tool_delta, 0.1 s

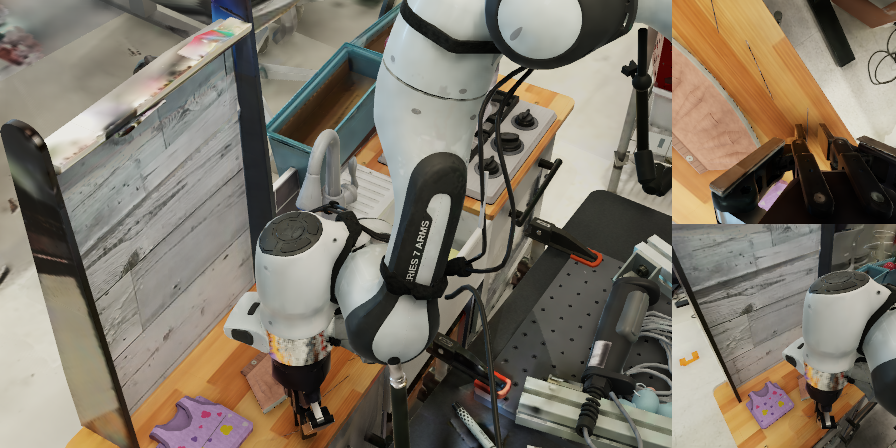R -40 1036 735, 2 100 -1, 39 -2 -92, 21. Camera 1050, 0 68 74, 100 0 0

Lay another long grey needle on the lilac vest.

R496497502503499498501
